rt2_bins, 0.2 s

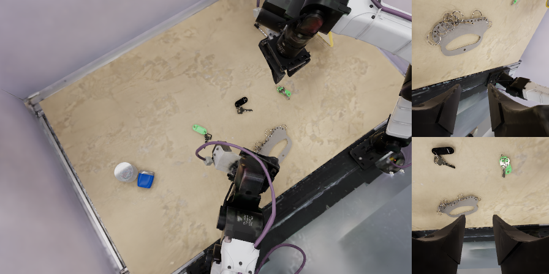R 322 -104 181, 12 -2 -99, -8 -100 1, 39. L 144 59 128, 33 -62 -71, 32 -64 70, 39. Camera 159 252 809, 20 -14 -97, -55 -83 0

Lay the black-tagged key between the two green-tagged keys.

0 128 128 128 128 128 128 141 128 128 128 128 129 129 141
